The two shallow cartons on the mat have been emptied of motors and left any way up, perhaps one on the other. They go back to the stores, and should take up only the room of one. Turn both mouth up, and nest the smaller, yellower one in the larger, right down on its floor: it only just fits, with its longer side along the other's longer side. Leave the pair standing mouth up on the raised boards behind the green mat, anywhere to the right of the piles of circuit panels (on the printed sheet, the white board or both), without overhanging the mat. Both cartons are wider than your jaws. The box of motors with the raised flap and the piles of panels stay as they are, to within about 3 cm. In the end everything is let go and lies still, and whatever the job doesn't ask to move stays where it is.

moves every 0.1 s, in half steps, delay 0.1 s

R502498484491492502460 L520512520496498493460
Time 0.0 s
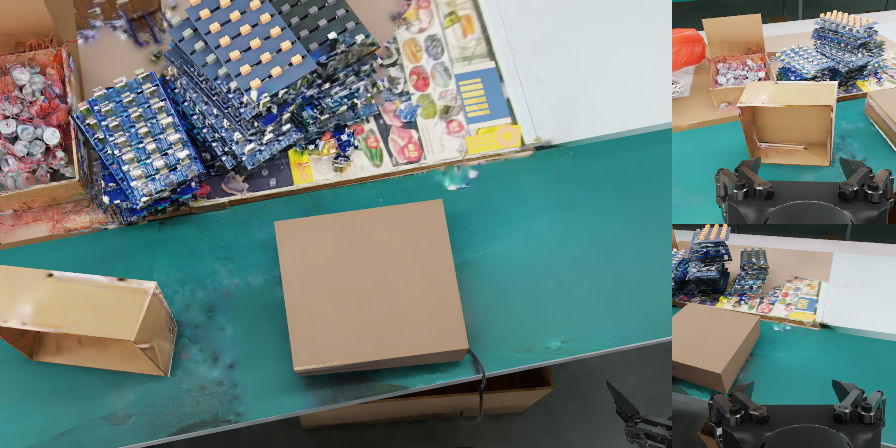C571 R587760295465560572590499544090e627688152 L423755264506557582600500493089e450716123

R504496468484484504460 L539524539493496486460
R514494469483484502460 L547522549494498484460e437516529
R510500476483484502460 L548524547494498482460e385474522
R500504484481482501460e552456546 L548532545492498483460
R499506487483482502462e554454553 L548534537489498485464
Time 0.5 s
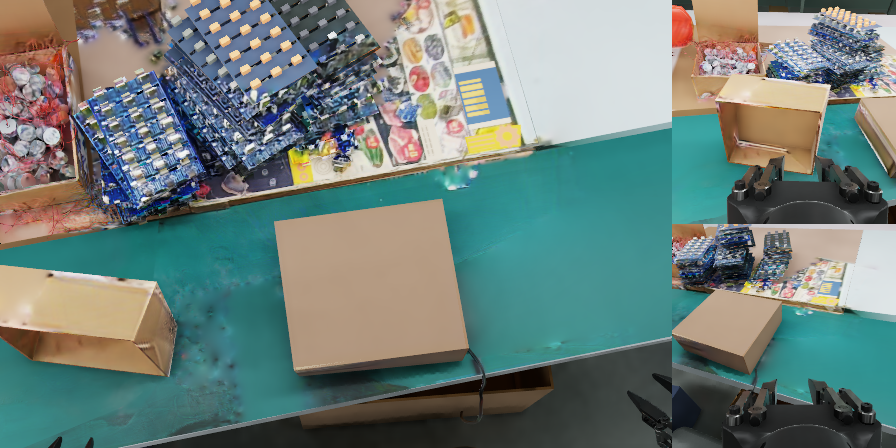C571 R587759288454567559584510554030e632683156 L431760274510560579599487498028e436717129

R483516504483480502477 L547528543492498483481e410496553
R472526520481482501492 L548530545492498483500e418504561
R464522528485480502500 L543530542491498485500
R459524539489484503500e565482622 L543526542491498485500
R456530549489488503500e561476633 L542526544494496484500e463528565
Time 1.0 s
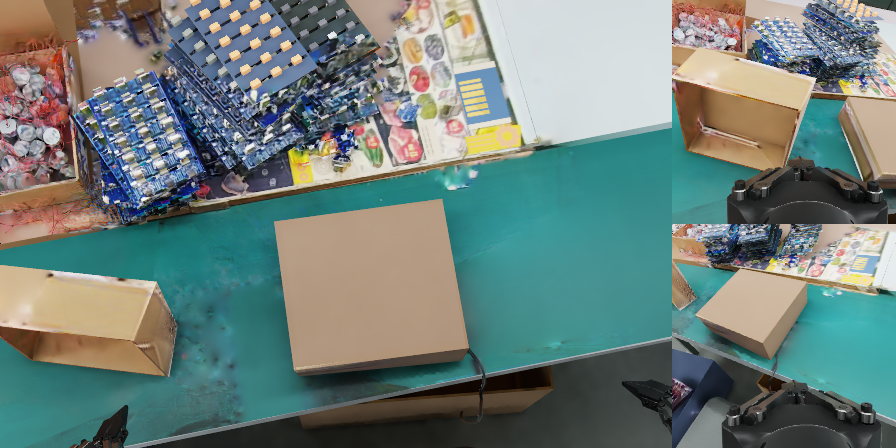C571 R581763291445573541575520563000e646679175 L443768284517564575596473502000e418719142

R453538546489486501500 L544528546494498484500
R470526527494490500500 L526520527494500490500
R469522533496492499500 L525516529494498490500e474510545
R464528544494494500500e520482615 L534522536493496488500e473514557
R455532554494490500500e516476638 L542528544493496486500
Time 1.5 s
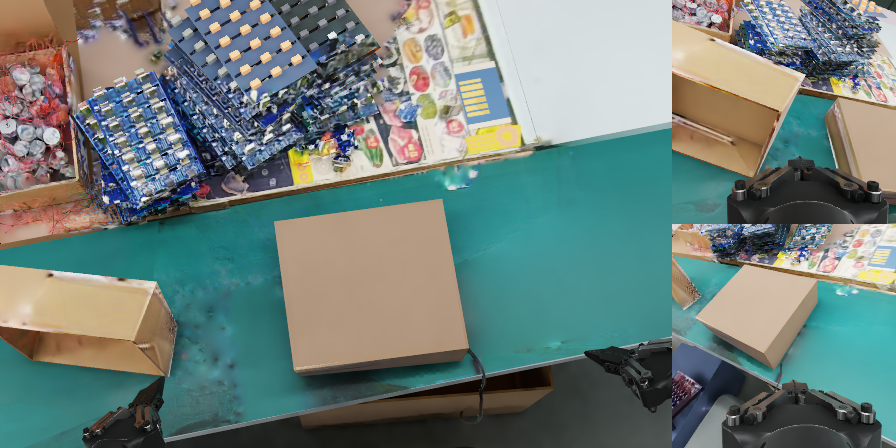C571 R573770301442574533570526566000e655676200 L452773293522566571592462507000e412725155

R472524530494492498500 L525518529496498491500
R472524530494492498500 L528518528494498490500e482508545
R464528542494494500500 L534522538493496486500e479510557
R457534555494490500500 L540528543493498486500
R471522532496492499500 L524520527496498491500
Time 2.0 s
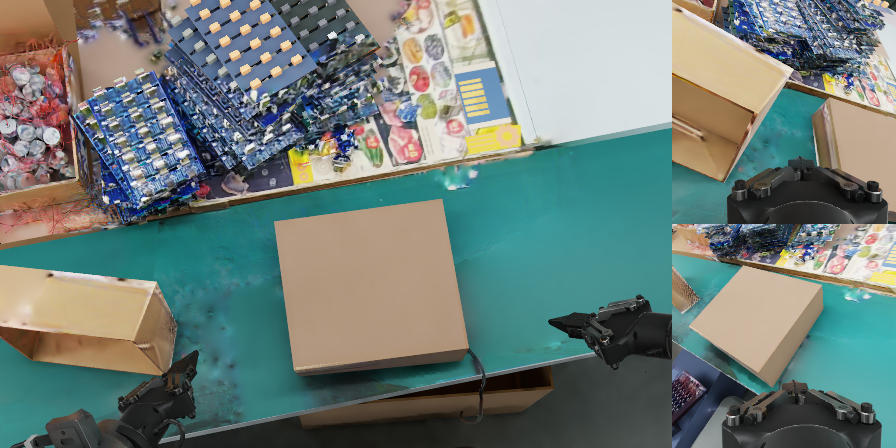C571 R563777313439575525566531568000e656672228 L461779303529567568586451512000e410731169

R473524532496492499500 L526518527494498490500e491508543
R464528542493494502500 L536522538491496485500e489510557
R461534548494492500500 L537526542493496488500
R472526530496492499500 L524520529496498491500
R478522521496494499500 L521516524496498493500e486496538
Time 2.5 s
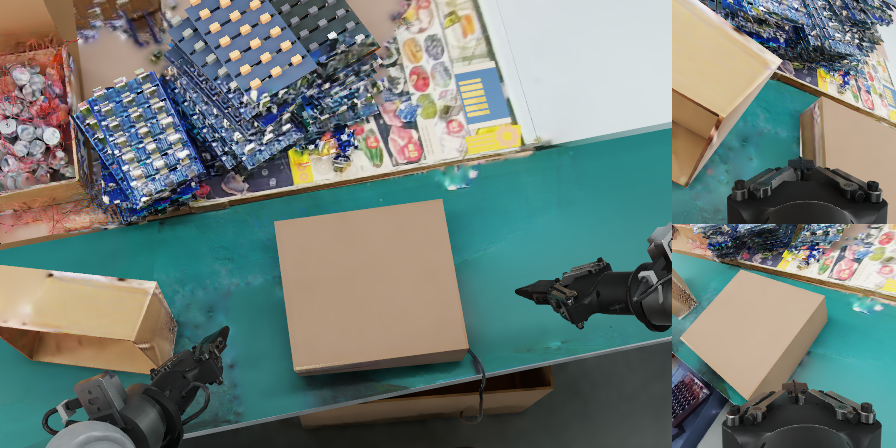C571 R556782322437575519562534570000e650669250 L469784311534567566580443517000e411735179

R480520522496496499500 L519514523496498493500e477488542
R480520522496496499500 L517514521495498495500
R480514520 L514512516497498495500
R485510519498496499500 L513508514497498495500e482488528
R486508515 L510506511497500495500e472478530
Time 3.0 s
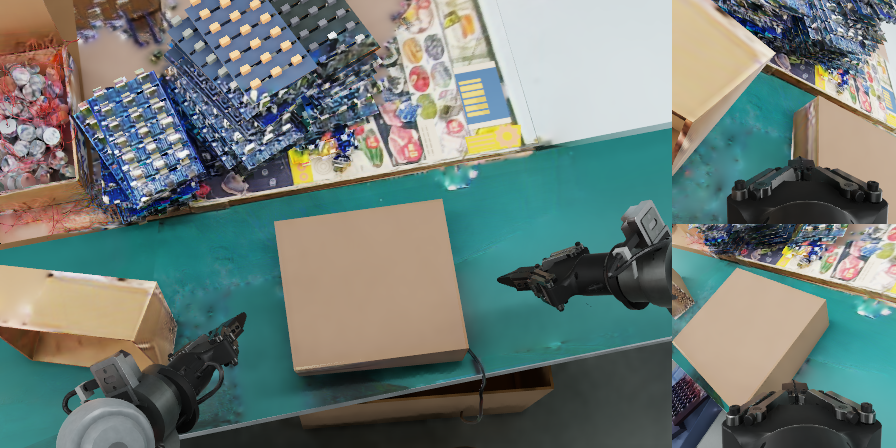C571 R552786326437576516561536571000e645669260 L473786315537567564577439520000e410736186

R491506512 L504506509
R492506508498498501500 L506506508499500498500
R491506510 L508504508e487490517
R493504513 L508504508499498498500e482484520
R491504510 L504504507
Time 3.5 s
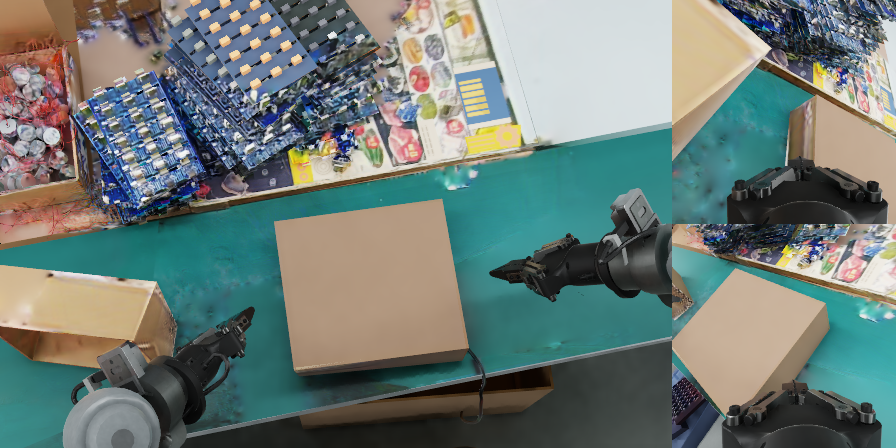C571 R550788329436576513560538571000e642669265 L476788317538567564575437521000e406733191

R494502507 L503504505501500498500
R495502503 L501502504
Le492494506
Le492492506
hold
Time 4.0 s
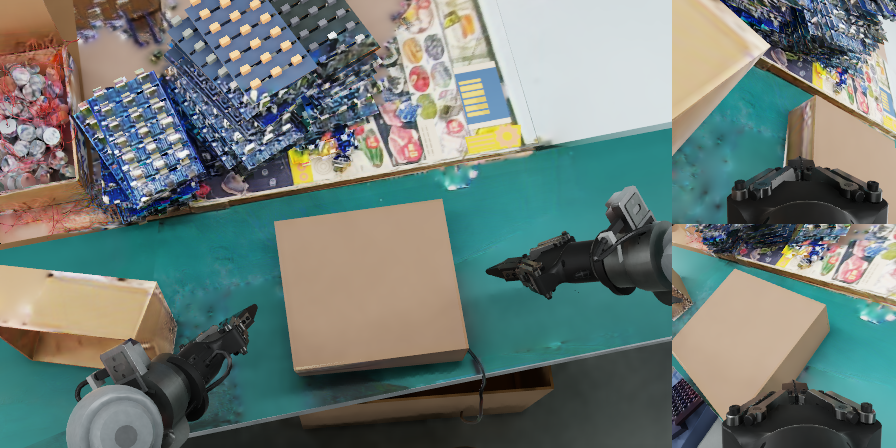C571 R550788330436576513559538571000e641669266 L476788318538567564575437521000e405732193

hold
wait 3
R487522501 L511524507
R477542502 L517542513
R481540495 L516538508
R483534494 L512528509
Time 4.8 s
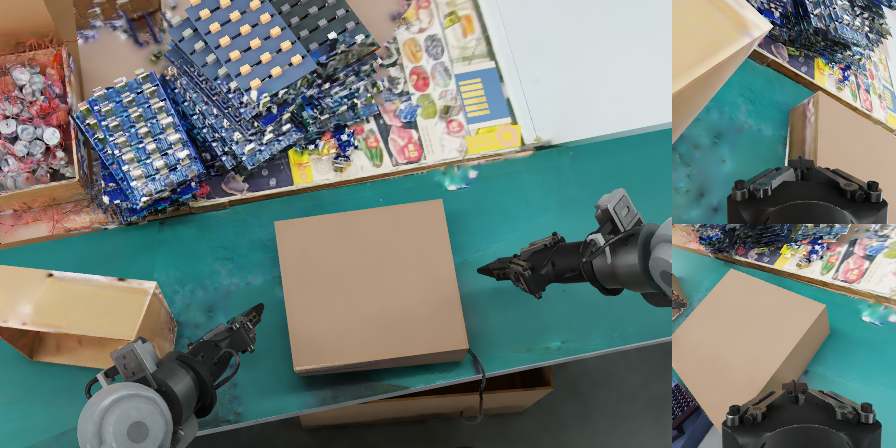C571 R547792331436576514560537571000e639671269 L478793319539567564574437521000e407733194

R484530500 L513526512e505504520
R482530497 L516528508e505504520
R484524498 L511522505
R490514497 L507512504
R490508497 L510506503
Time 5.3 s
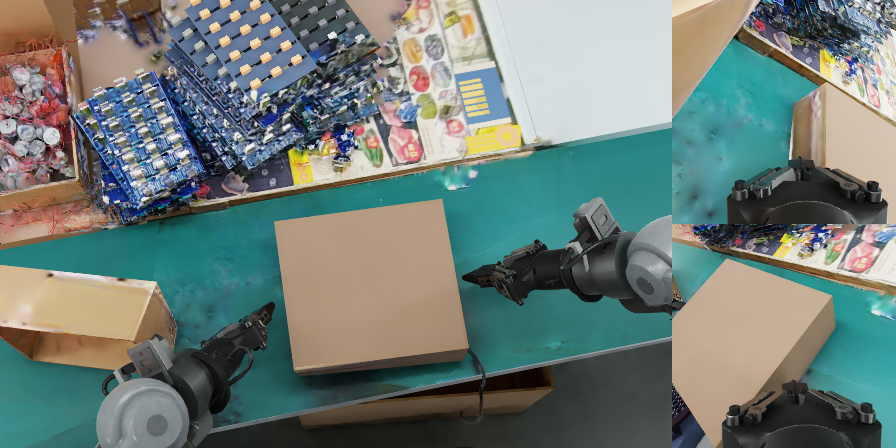C571 R543799330436576513559538571000e635674274 L481799321539567564574437521000e409735198

R490504499 L512502503
R486502498 L514502502
R486502496 L512502503
R486502496 L512504503e501500513
R487502495 L512504503e499498512
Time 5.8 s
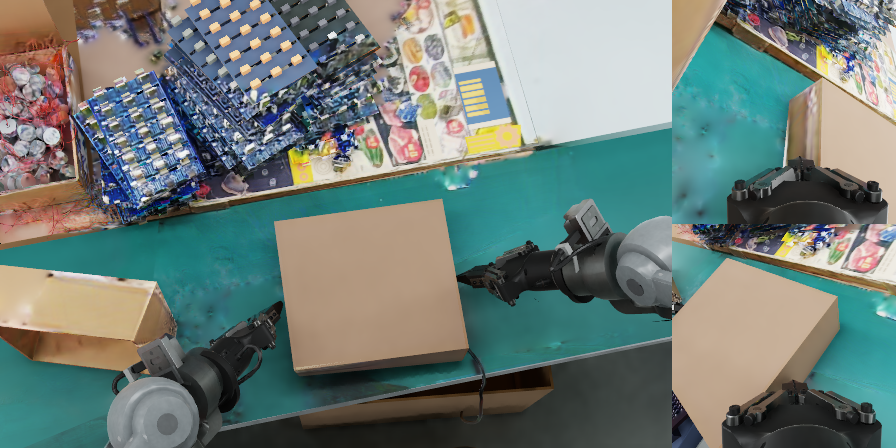C571 R541800330436576514560537571000e634674275 L484799322539567564574437521000e410736199

R488502497 L508504502
R491500496 L506502500
R491498496 L506500500
R491498496 L507500498
R491498496 L507500498
R491498496 L507500498
R491498496 L505500497
R491498496 L504500499
R491498496 L504500499
R491498496 L504500499
R489470495497502510500 L508472500502498486500
R485442494497508520500 L510446501503494474500
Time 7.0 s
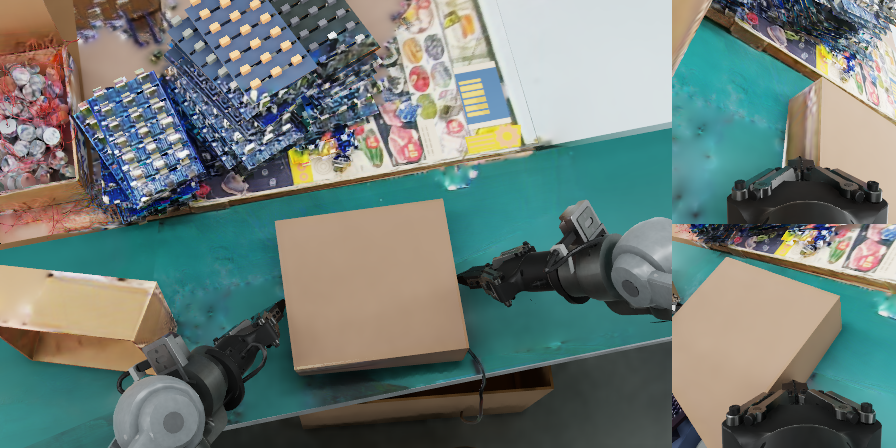C571 R540800330436576514560538570000e634674274 L485799322539566564573435522000e409735199

R484426500502506525500 L507432504509498473500
R483426502508502525500 L509432506512504478500
R483430502513494522500 L509436504516512486500
R483430502517488521500 L509438506522518493500
R483442504519486515500 L507452504521518499500
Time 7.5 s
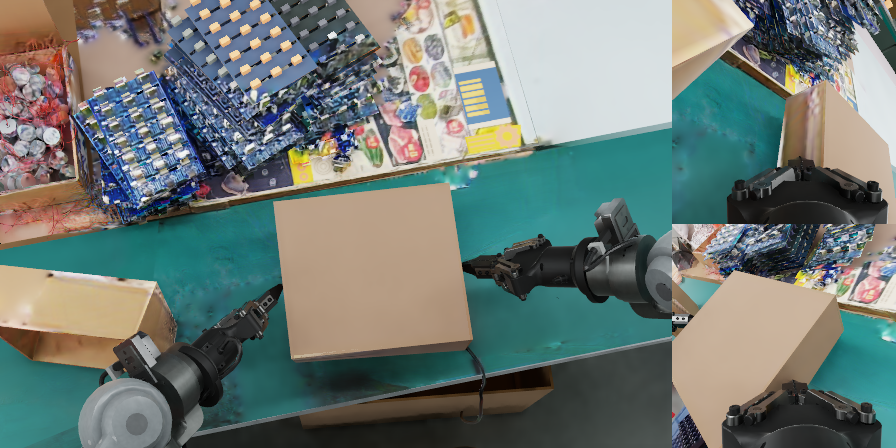C571 R539785332424562519553543573000e640673268 L484784324551551569563423511000e405732196

R485454502518488511500 L510460503518516503500
R484458500518488511500 L510468501516514502500
R484460498516488510500 L510468501516516502500
R485472496537472499500 L509480498534530529500
R485482496560456491500 L509490496551540557500
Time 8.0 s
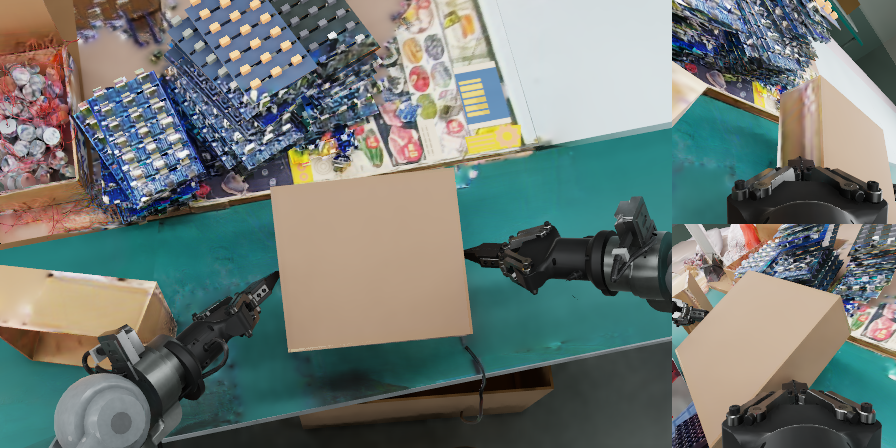C571 R539778333419555521540527587000e642672265 L484777326557543570571432485000e401728197

R487490495568452486500 L512496493555544566500
R489496493566454484500 L516492494556546564500
R487494493566454484500 L513490497556546564500
R487492493568454486500 L512492495556544564500
R486492492568454486500 L512490495556544564500e489482512
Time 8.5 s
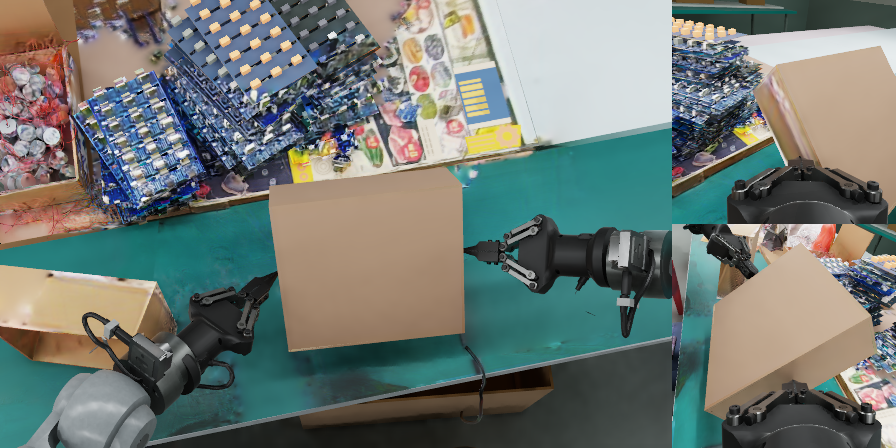C571 R539777334419555521504470595000e642672265 L483777326557544570579495439000e396721202

R488494491566454486500 L514492493556544564500e491486510
R486494490566452486500 L514490495558544564500
R486494492566452486500 L514492495556546564500
R485490494566454486500 L514490495556546564500
R485488494568454486500 L513490497558544564500
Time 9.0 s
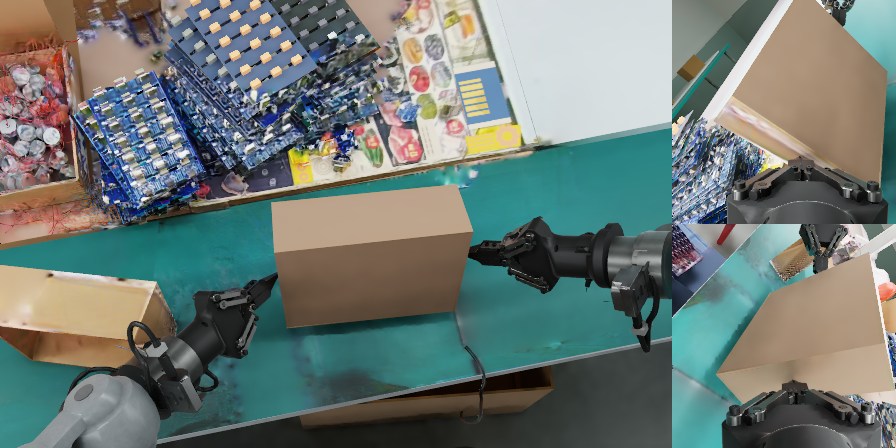C571 R539777334419555521459422547000e642672265 L483777327557544570524572435000e392715206

R485490494568454486500 L514492493558544564500e496490507
R486490492565454488500 L514492493556546564500e497492505
R487490495565454488500 L516490494554546563500
R486490496568454486500 L514492495556544564500
R485490494568454486500 L514490495556544564500
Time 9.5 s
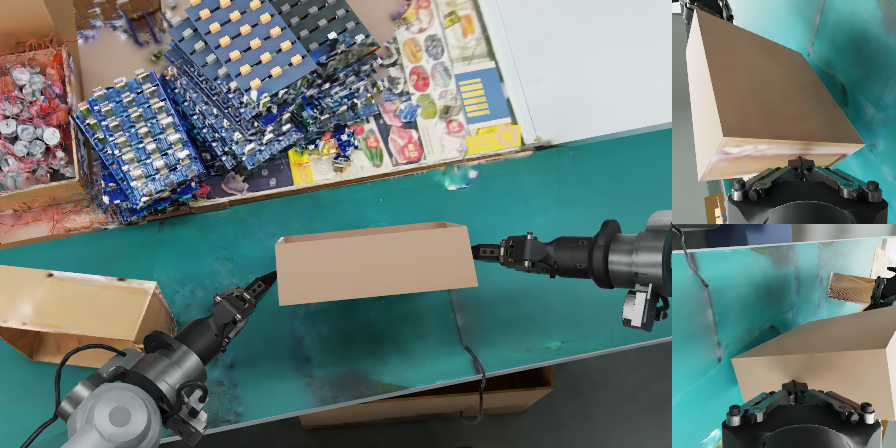C571 R539777334419555522442421482000e642673266 L484777327557544570459589478000e391712209

R486490492566452486500 L512494495556544564500
R486490492566452486500 L511490497558546564500
R485490494568452486500 L511494497556546564500
R486490492568452486500 L511494499556544564500e498494506
R486492492566454486500 L509492498556544564500e498496506
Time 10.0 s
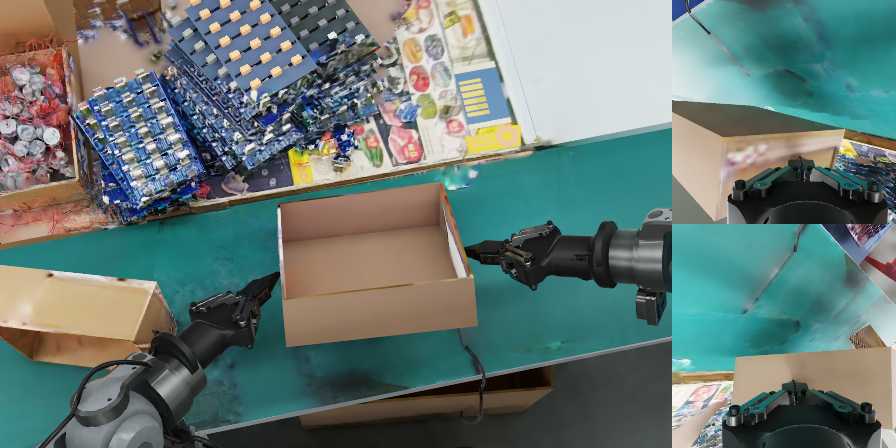C571 R538776333419554521456467416000e640672267 L484776326557544569418535546000e389708213

R485516494548466490500 L511518497540532545500
R484538492533476494500 L509542496527522530500
R487562488524480494500 L512562495521520524500
R487566486522480495500 L512564495519518521500
R485548486513486497500 L511544497513512514500
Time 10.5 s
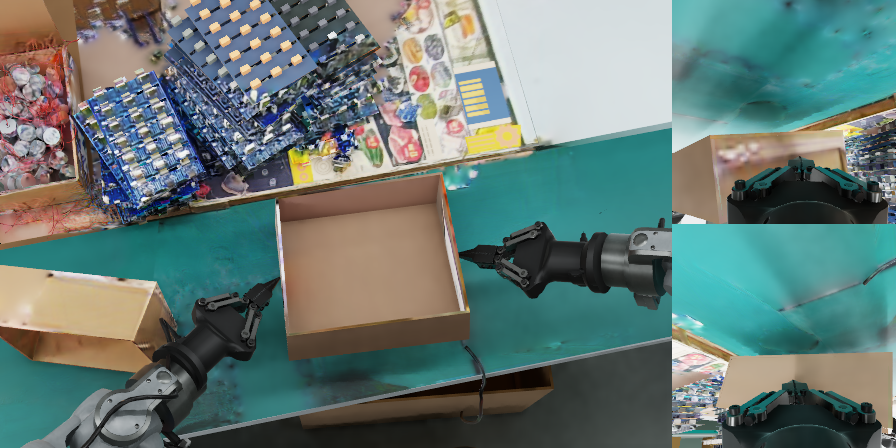C571 R538785334419554522473499404000e637674272 L484785326558544569425495566000e391709215

R485538486508490500500 L509536496508508508500
R484532490508490500500e487530509 L511530499507506506500
R487534488506492500500e491532504 L514532495505506503500
R485522494506494502500 L512524495505506503500
R483516494504494501500 L511518497505506503500
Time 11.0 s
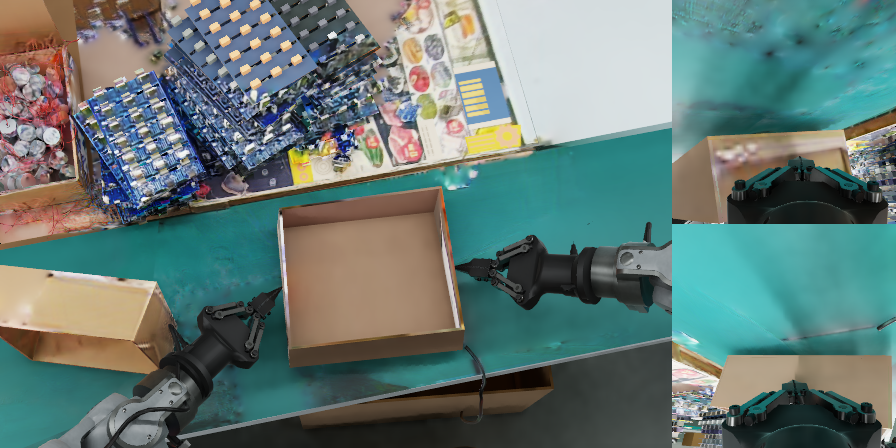C571 R539795333419554521479508402000e633680275 L484795326557544569429485569000e394713218

R485506496 L511508497
R485500496 L511506497
R485502494e502520492 L511506497
R485504494e504524491 L511508497
R487504495 L516508496
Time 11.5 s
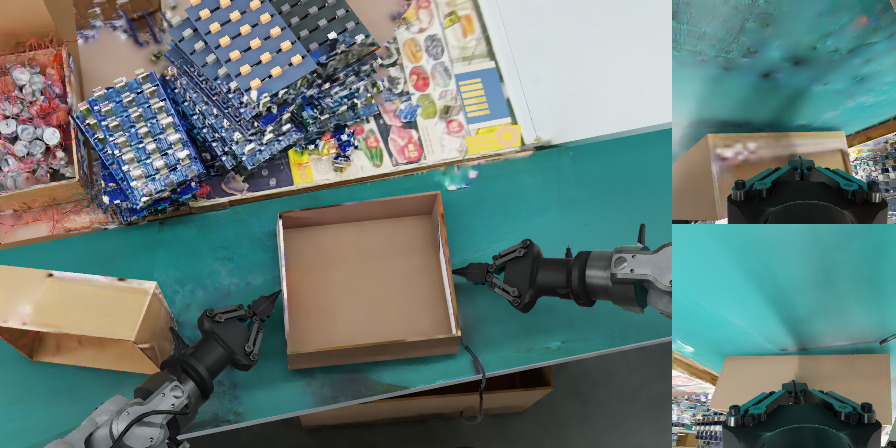C571 R538799333419555521481509402000e632683276 L484799326557544569430482569000e395715219

R489500495 L516502496
R487500495 L514502495
R485502496 L513504497
R486500496 L513502497
R487500495e501512496 L513496497e504510493
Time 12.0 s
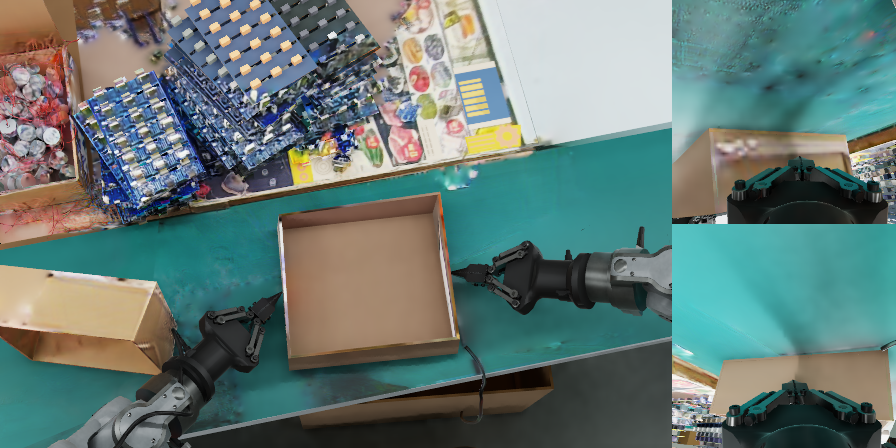C571 R538800333419554521481509402000e632685275 L484801326557544569430482569000e396716219

R487498495e502510494 L514494495e504508493
R487498495 L514494495
R487498493 L516494496
R487498493 L516494496
R487498493 L516494496
R487498493 L516494496
R502494494 L501480473498502493500
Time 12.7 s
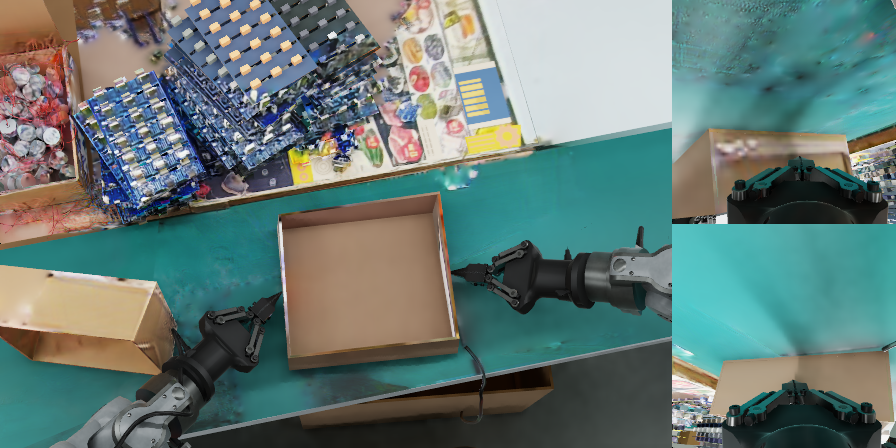C571 R538801333419554521481509402000e633686274 L484801326557544569430482569000e396716218

R516488496 L488466449497500489500
R519488499 L483470452497500489500
R524486504 L482466456495496486500
R522484504 L485454453494494482500
R522482502e521498476 L485450445495496480500
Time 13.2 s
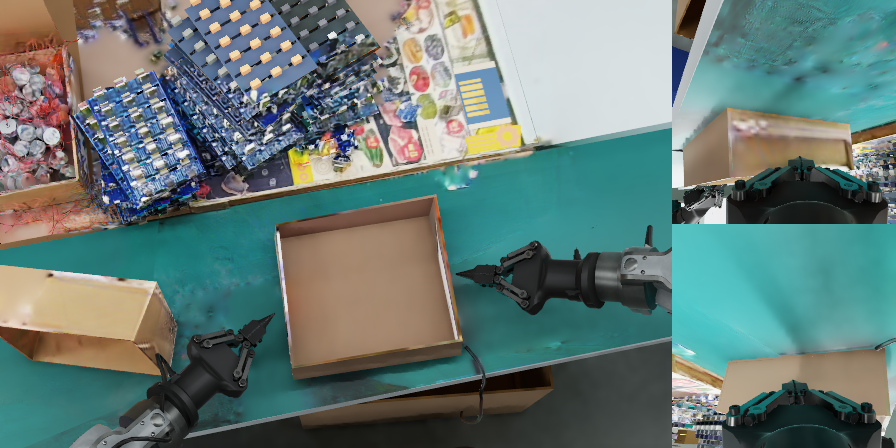C571 R542798332418554520482508402000e635685272 L481793314561540569427494568000e390710210

R515486500e518504478 L493466465497498489500
R511480497 L478468472495496486500
R510474492 L465456466491494477500
R510472494500498500500 L459464467491492479500
R509468498500498500540 L463460468493494478540e485472453
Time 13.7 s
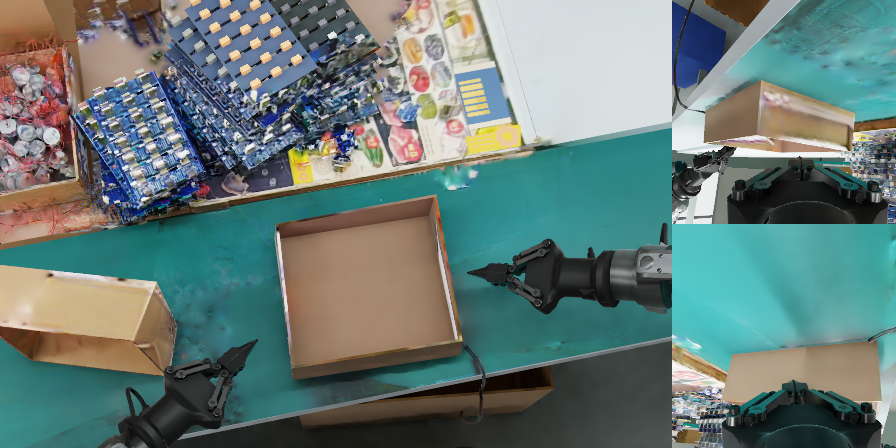C571 R544794331418554519482508402000e639683268 L475784305564534569425510565000e385703200

R509464496501498498540 L462454463492494473540e486468451
R509468498502500499537 L456464470493492480537
R499468496501498498518 L460464469493494480517
R493470488499496498506 L460456465490494475505
R490470491501496498500 L460466471493494480500
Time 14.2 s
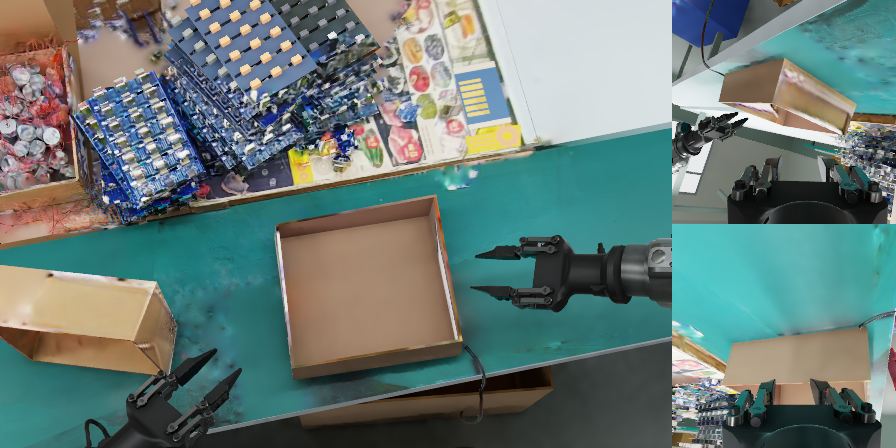C571 R545787329419556517485508401043e642679264 L466773296567524570426533559043e382695191

R490470489499496496500 L462464472493494478500
R485466486497494495500 L455460468489492472500
R486470492 L458472477492494482500
R486472490501496498500 L462476480493494480500e499482473
R484472481498494493500 L452472479491492471500e499482473
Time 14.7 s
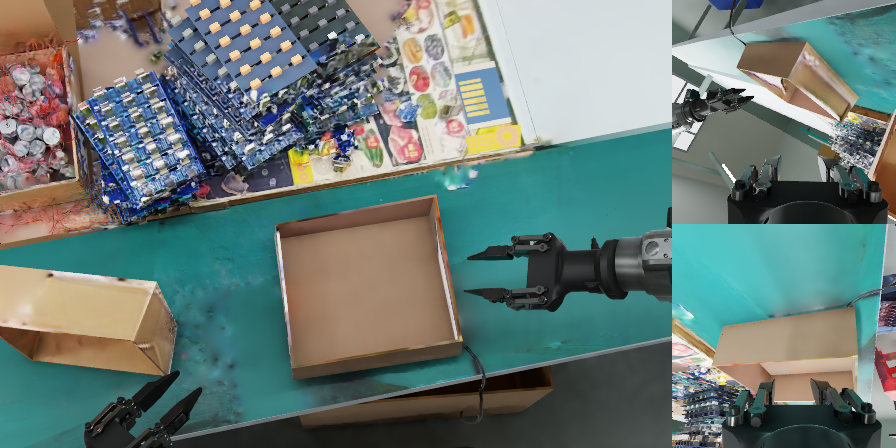C571 R542782326421559513488506401043e643676263 L459765290567514572433553552043e381687185

R475464477498492493500 L435478479488490468500
R472464480500490494500 L438482484488490468500
R473468477498490493500 L438490492488490468500
R473468478498492493500 L439496497488492468500
R469480475498490493500 L439504505488492468500
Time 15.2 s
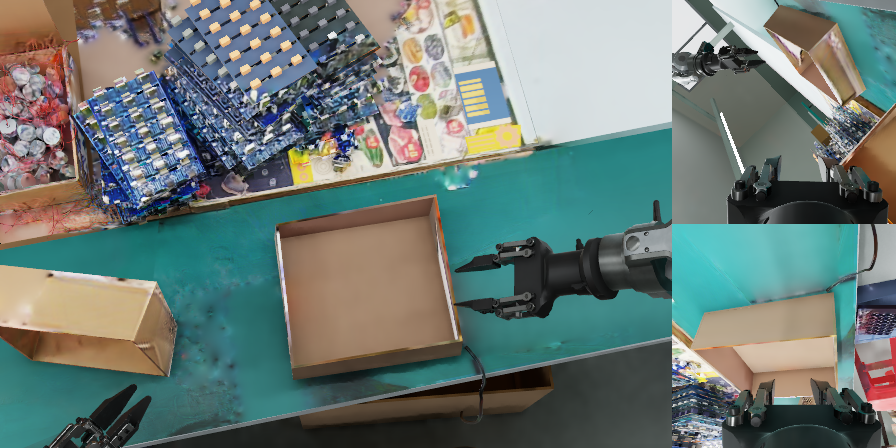C571 R536776320425566505496503400043e644674263 L444760286564502577450577539043e381685182

R468494473496490493500 L440508509488490468500
R466504471496488491500 L438512515488490468500
R465506468496488491500 L438516517486490467500
R467510469496488493500 L439518521488490468500
R469516469496488493500 L439516519488490468500
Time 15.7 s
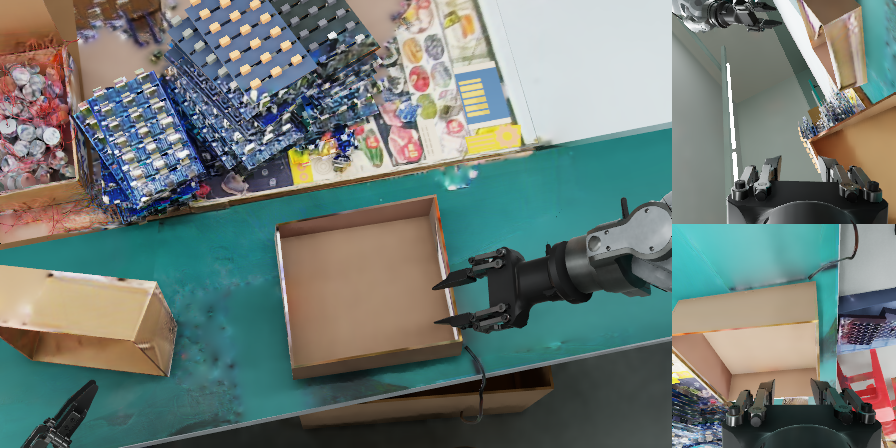C571 R530776315429571498503500400043e641673266 L431763290557493582472592527043e381690183

R480512480497494495500 L460510512494494484500
R484512481497494495500 L462508511495496486500e506518493
R486516482497494495500 L462506513493494480500e508522492
R482518481497494495500 L458508512493492480500
R491514487 L474504506497496489500
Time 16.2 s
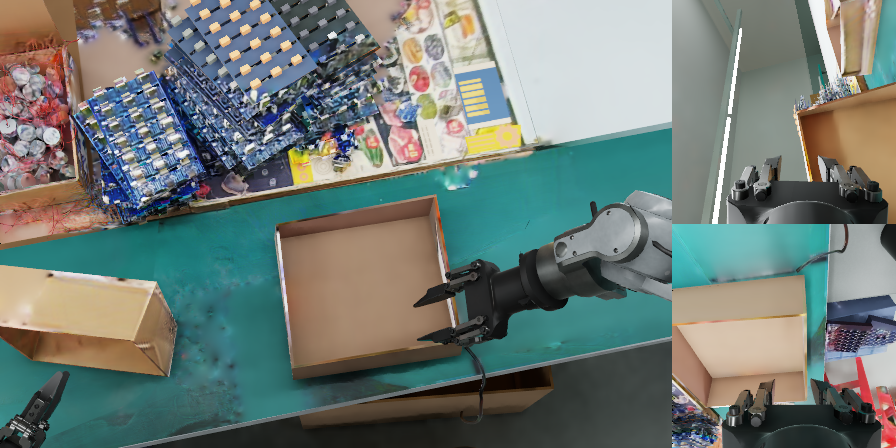C571 R525779310433574492509497400043e637673271 L422766293551489586491598518043e383695183

R494512490499496496500 L480504507498498491500
R494512490 L478502507496496491500
R492510490499496498500 L475502508496496491500
R497508489 L480500507498498493500
R496508491 L482500506500498494500
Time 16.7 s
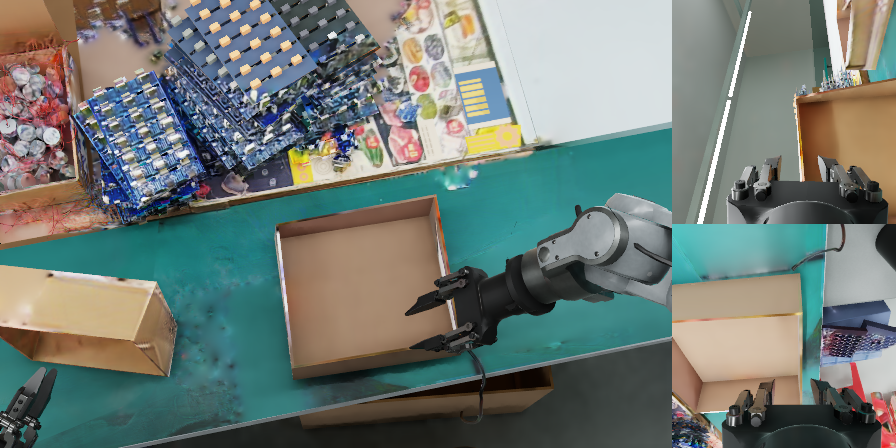C571 R523781308435575490511496401043e635674274 L418767294547488587500599514043e384697183

R498510491499498498500 L484496506500498494500
R496508491 L484498506499498496500
R496508491499498498500 L482498508499496496500
R498508493 L484498506
R499504496 L491496504
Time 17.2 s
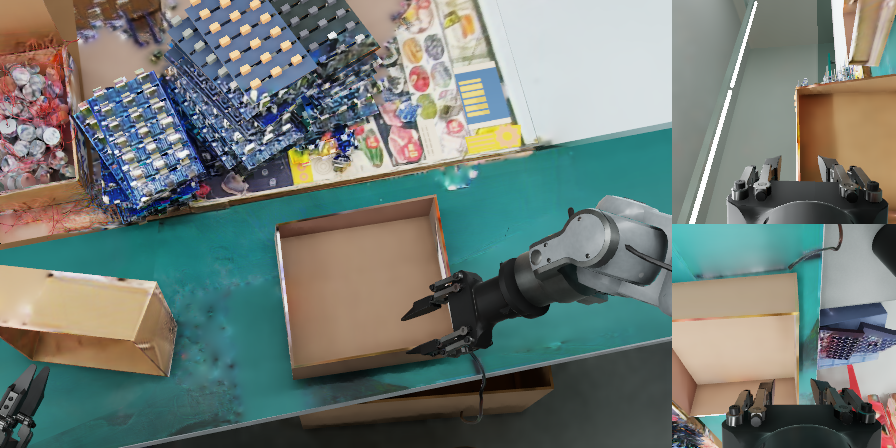C571 R522783307436576488512495401043e634674275 L415768295545487588505599512043e384699184

R501502496 L493496502
R503502497 L495494503
R503502497 L495494503
L493494502
L496496501
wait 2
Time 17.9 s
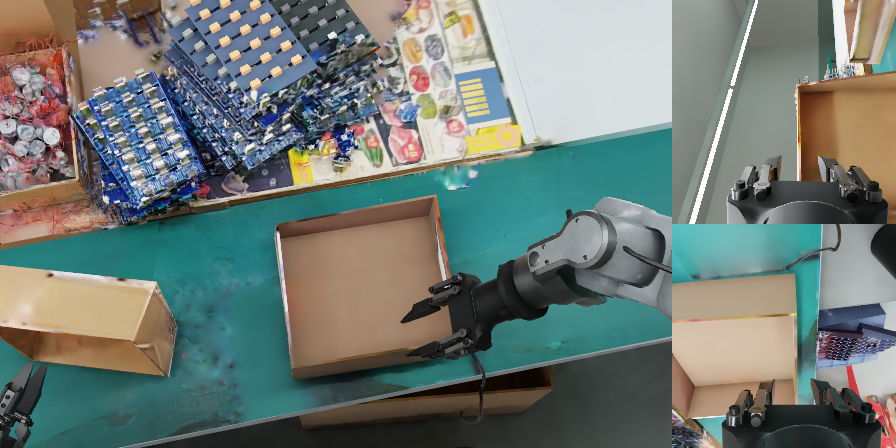C571 R522783306436576488512495401043e633675276 L414768295545486588505599513043e384699184

hold
R487516495500498500500 L508498518
R476534490 L519496538
R471542484499496498500 L525490548501500498500
R475538485 L522492541
R478530490500496500500 L517494531
R487518493 L510496517
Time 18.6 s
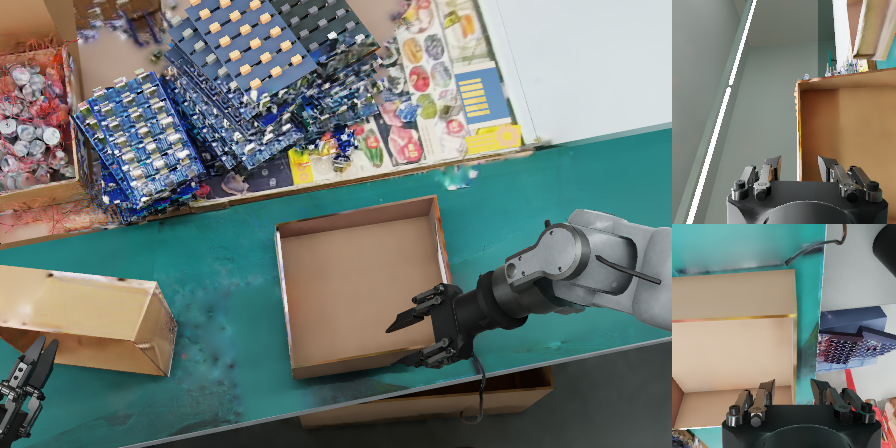C571 R516790304437576487515495401043e629677280 L418767304544487589505599512043e385701186

R489516493 L509496515
R489516495 L511498515
R489516493 L512496518
R491512496 L509498515
R493512496 L507498512
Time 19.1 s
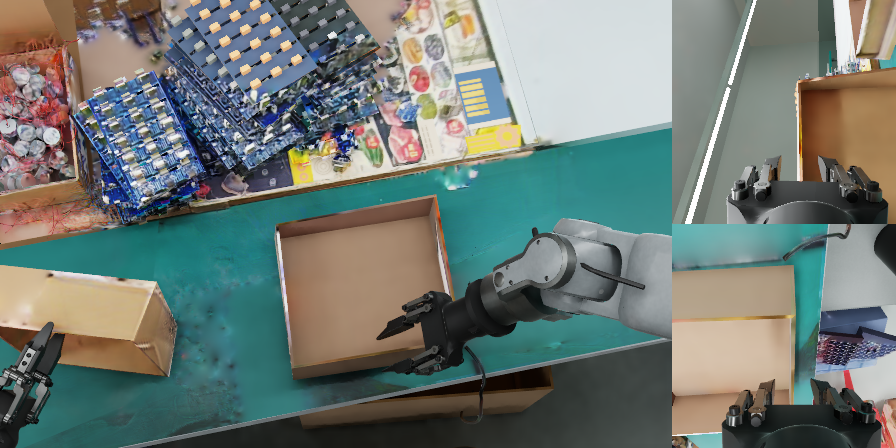C571 R514794303437576486515495401043e627679281 L420766308544486589505599513043e385703187

R492512498 L507500512502500499500
R493512496498498499500 L507500512e506514500
R491510496 L508500510
R494506498500498500460 L503502505498500499460
R496504499500500500460 L502504501498500499460
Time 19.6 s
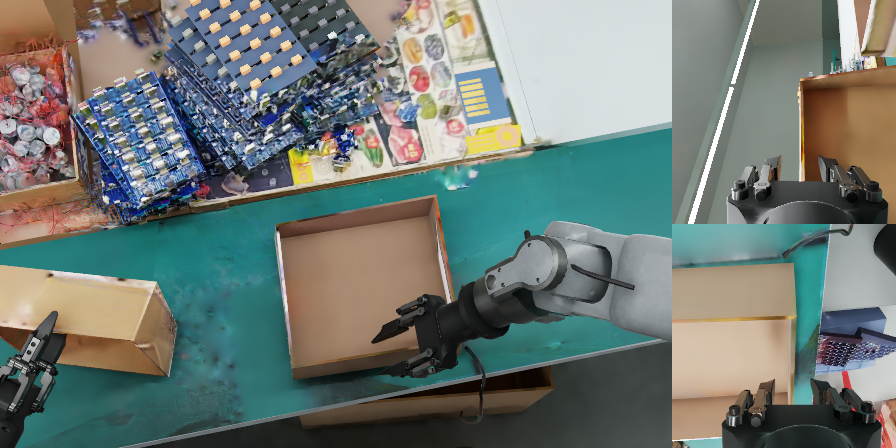C571 R513795302437576485516495401032e625680283 L421765310544485589506599514033e386705188

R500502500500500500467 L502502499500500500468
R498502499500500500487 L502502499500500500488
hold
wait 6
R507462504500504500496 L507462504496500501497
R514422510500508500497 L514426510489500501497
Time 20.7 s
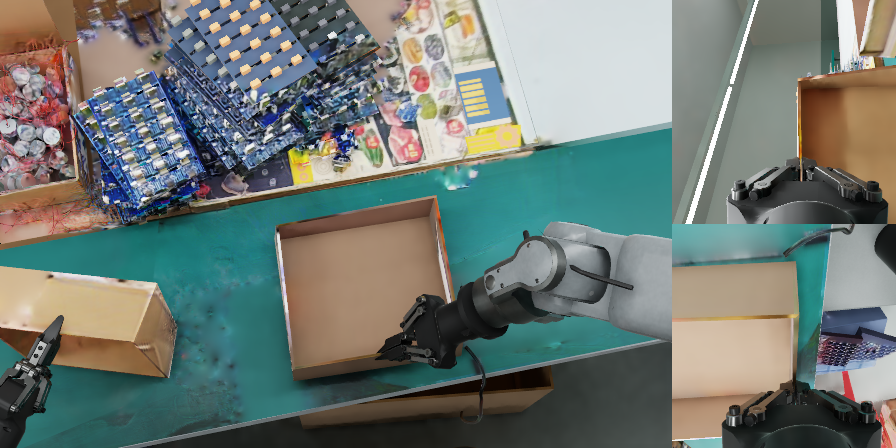C571 R513795302437577486516494401004e626680282 L421765310544486589506599512004e386703187

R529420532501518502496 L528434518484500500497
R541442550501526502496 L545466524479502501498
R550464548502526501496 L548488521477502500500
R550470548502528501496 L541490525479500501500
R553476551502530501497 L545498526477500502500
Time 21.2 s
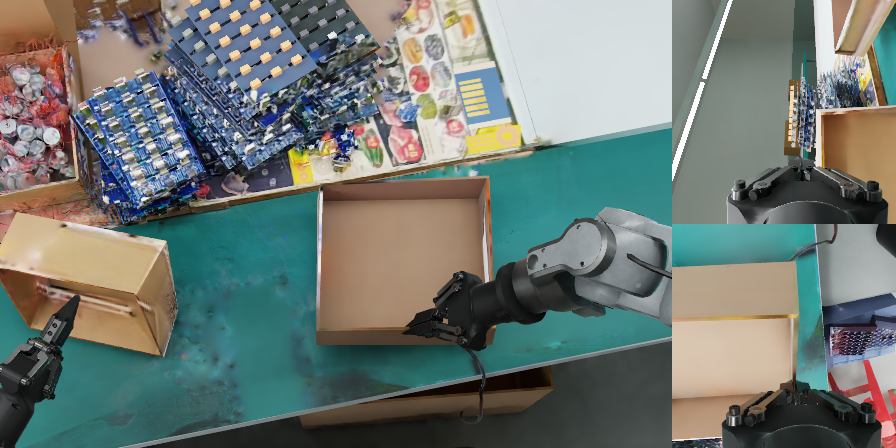C571 R523782311436577498496494400004e636674273 L429757315544505590504600492000e382692184

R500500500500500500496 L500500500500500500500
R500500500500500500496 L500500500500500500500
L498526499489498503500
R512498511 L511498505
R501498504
